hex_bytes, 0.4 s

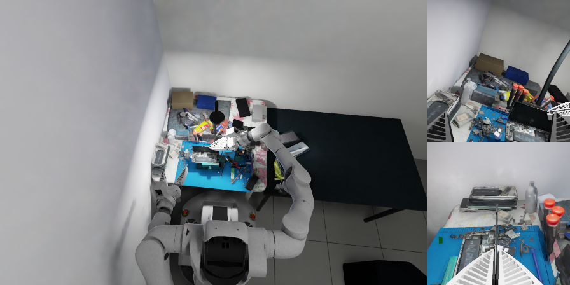R 2 1262 667, -85 53 -1, 6 11 99, 3. L -187 1149 471, 8 35 93, 95 -32 4, 119. Camera 1399, 1 87 48, 100 -1 0

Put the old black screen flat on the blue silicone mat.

8CD71E7797727DE73BFFF800800800800800800032
